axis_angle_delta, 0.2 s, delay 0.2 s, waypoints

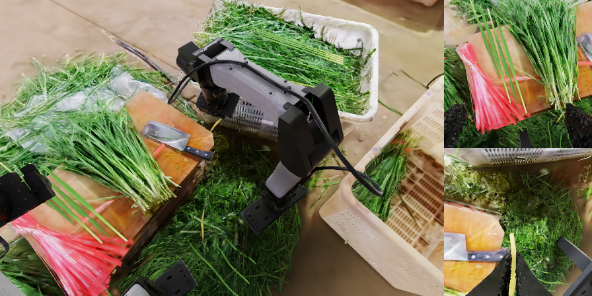R 276 -217 448, 4 -17 -98, -86 -51 5, 7. L 277 248 611, 48 -3 -88, -3 -100 1, 94. Camera -41 12 1066, 34 -24 -91, -60 -80 -1

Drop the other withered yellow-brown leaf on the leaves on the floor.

right position: -6.6 11.2 -4.0; rotation: 0.45 0.19 0.87 13.6; gripper: 0.2
left position: 0.0 0.0 0.0
